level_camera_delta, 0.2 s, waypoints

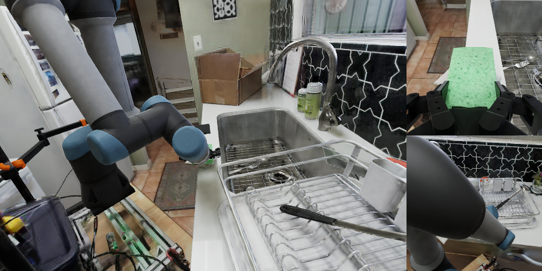R -58 389 621, 1 63 77, 100 0 -1, 65. Camera 435, -6 44 90, 99 14 0

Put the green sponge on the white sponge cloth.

R500503500500500500520
